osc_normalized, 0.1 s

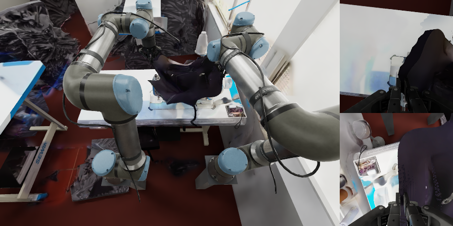R 464 -320 299, 1 0 -100, 23 97 1, 9. L 603 101 296, 0 0 -100, 11 -99 0, 10. Camera -172 -19 928, 52 1 -85, -1 -100 -2

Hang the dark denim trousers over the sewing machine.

[-0.001, -0.006, -0.038, 0.000, 0.000, 0.000, 1.00, -0.001, 0.002, -0.038, 0.000, 0.000, 0.000, 0.99]
